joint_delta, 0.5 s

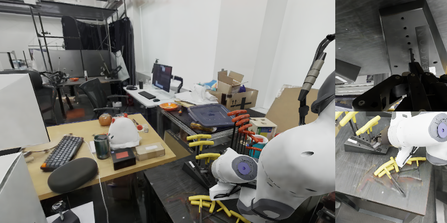R joints 63 86 -39 -115 29 199 64, 603 36 67, 61 -41 -68, 57 82 0, 3. Camera 251 595 618, 71 -60 -36, -64 -77 1

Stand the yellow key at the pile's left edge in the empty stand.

R504503498503504491499527
